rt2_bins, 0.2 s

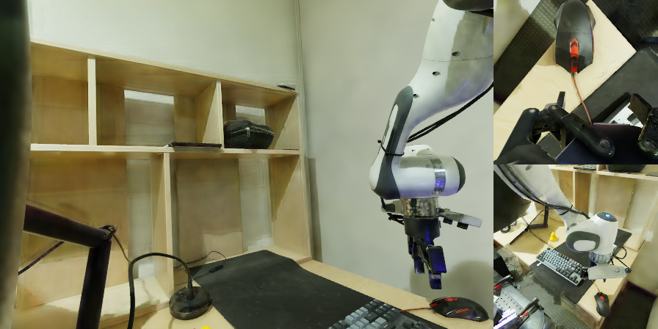R 416 -339 90, -2 0 -100, -63 78 2, 87. Camera 160 389 377, 82 -57 6, -57 -82 -5

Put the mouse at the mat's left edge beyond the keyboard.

0 124 118 127 128 128 128 1
